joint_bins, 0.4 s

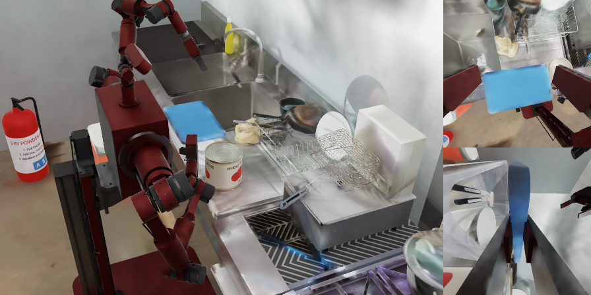R joints 108 -96 -134 -102 46 35 -122, 276 168 159, 38 92 -1, 0 2 100, 11. L joints -61 36 17 -123 -119 78 -59, 392 363 404, 42 -21 -88, -20 -97 14, 92. Camera -265 -1450 1291, 31 76 -56, 92 -38 0

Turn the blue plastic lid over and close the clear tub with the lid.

127 131 127 127 130 126 128 0 128 128 128 128 128 128 128 255
